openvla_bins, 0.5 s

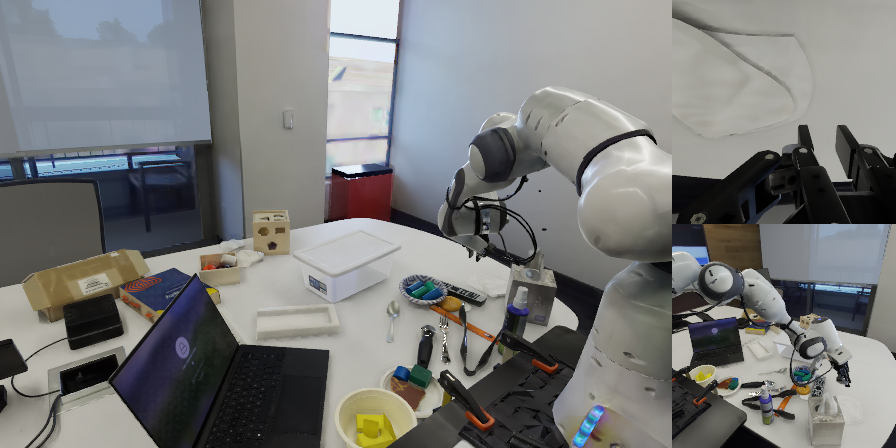R 477 111 1343, 18 72 67, -66 -42 62, 24. Camera 662, 4 -93 -36

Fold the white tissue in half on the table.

138 156 159 134 128 127 70
